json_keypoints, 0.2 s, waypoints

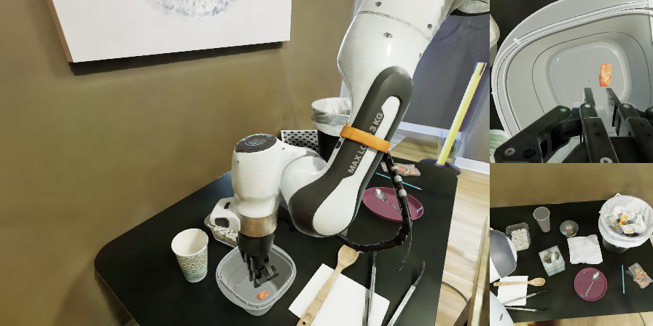R 474 324 56, 1 1 -100, -96 28 -1, 18. Camera 214 600 562, 63 -62 -47, -72 -70 -4
{"arm": {"points": [472.3, 322.9, 175.5, 492.1, 319.1, 55.7, 455.9, 329.6, 55.3]}}

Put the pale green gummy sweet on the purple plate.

{"arm": {"points": [469.9, 311.2, 254.2, 488.4, 305.5, 134.2, 451.5, 316.1, 134.1]}}
